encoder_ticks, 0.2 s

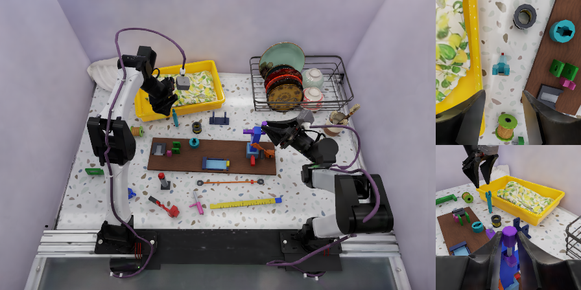R joints 2 83 22 79 -50 14, 333 -157 220, 59 78 19, 80 -60 -1, 17. L joints -8 132 131 -78 28 66, 464 191 138, 11 -49 -87, -97 -24 1, 46. Camera -159 8 966, 49 -1 -87, 0 -100 1
2068,2992,2295,2947,1478,2208,17,1960,3545,3540,1162,2361,2797,46

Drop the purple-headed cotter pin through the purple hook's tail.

2068,3014,2289,2985,1473,2219,2,1960,3545,3540,1162,2361,2797,46
